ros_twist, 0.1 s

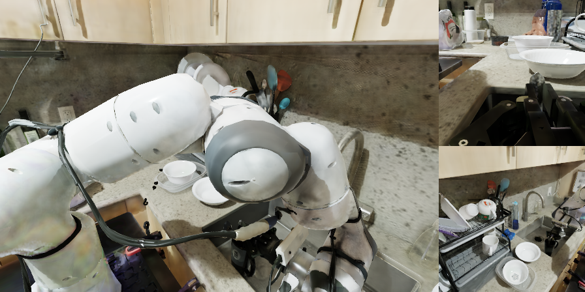R 422 -94 42, -5 100 2, 100 5 -1, 16. Camera 8 -404 562, 63 66 -41, 73 -69 2

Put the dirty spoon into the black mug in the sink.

twist: {linear: {x: 0.000, y: 0.000, z: 0.000}, angular: {x: 0.00, y: 0.00, z: 0.00}}
gripper: {position: 0.000}
